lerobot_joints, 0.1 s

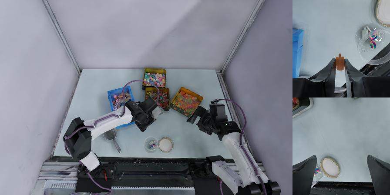R joints 7 50 40 -42 -7 38, 222 -239 135, 59 19 -79, -34 -83 -45, 84. L joints -51 93 73 -51 0 2, 207 47 116, 19 -27 -94, -80 -60 1, 13. Camera -159 30 951, 56 0 -83, 0 -100 0
{"right_j1.pos": 6.6, "right_j2.pos": 50.2, "right_j3.pos": 40.3, "right_j4.pos": -42.5, "right_j5.pos": -7.4, "right_j6.pos": 37.5, "right_grip.pos": 100, "left_j1.pos": -51.0, "left_j2.pos": 93.4, "left_j3.pos": 72.9, "left_j4.pos": -51.0, "left_j5.pos": 0.4, "left_j6.pos": 1.6, "left_grip.pos": 16}

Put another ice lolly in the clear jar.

{"right_j1.pos": 6.6, "right_j2.pos": 50.2, "right_j3.pos": 40.3, "right_j4.pos": -42.5, "right_j5.pos": -7.4, "right_j6.pos": 37.5, "right_grip.pos": 100, "left_j1.pos": -57.9, "left_j2.pos": 92.3, "left_j3.pos": 71.7, "left_j4.pos": -49.0, "left_j5.pos": -3.3, "left_j6.pos": -7.2, "left_grip.pos": 0}
